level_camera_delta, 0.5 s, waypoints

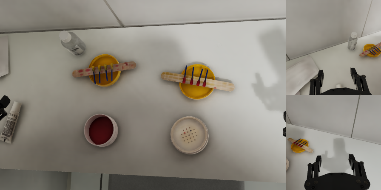R 126 607 106, -32 30 90, 94 0 34, 62. L -453 621 164, 39 36 84, 91 -4 -41, 62. Camera 715, -22 95 23, 97 23 0

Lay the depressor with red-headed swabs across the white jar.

R491505509497485498499 L571507528489517501499
